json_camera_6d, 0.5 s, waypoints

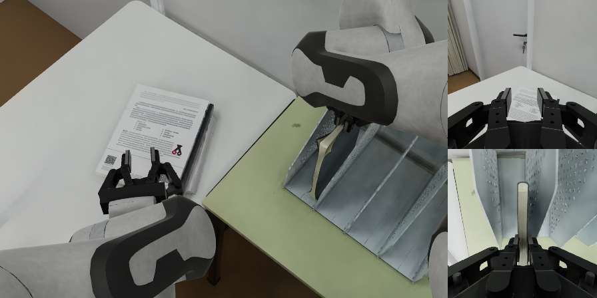R 227 -51 900, 6 55 83, 75 52 -40, 9. L -143 18 825, -13 -69 71, 99 -12 6, 35. Camera 985, 0 -50 -87
{"right": {"position": [0.227, -0.051, 0.900], "rotation": [0.653, -0.654, 0.383, 0.755, 0.519, -0.400], "gripper": 0.009}, "left": {"position": [-0.143, 0.018, 0.825], "rotation": [-0.041, -0.715, -0.698, 0.991, -0.121, 0.065], "gripper": 0.035}}

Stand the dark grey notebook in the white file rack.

{"right": {"position": [0.226, -0.058, 0.920], "rotation": [0.639, -0.667, 0.384, 0.768, 0.525, -0.366], "gripper": 0.000}, "left": {"position": [-0.143, 0.017, 0.823], "rotation": [-0.040, -0.714, -0.699, 0.991, -0.119, 0.066], "gripper": 0.035}}
